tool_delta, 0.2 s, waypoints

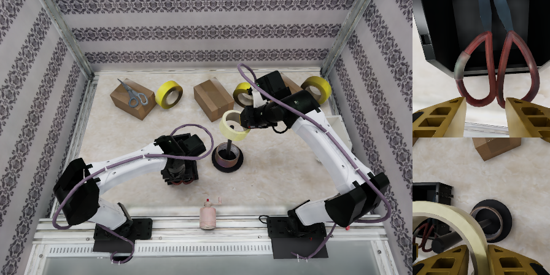R 125 699 457, -36 85 37, 93 30 23, 14. L -109 862 332, -4 99 11, 99 2 12, 32. Camera 961, -1 87 49, 100 1 0

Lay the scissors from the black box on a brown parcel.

R484510528501505499486 L502511523497496501499
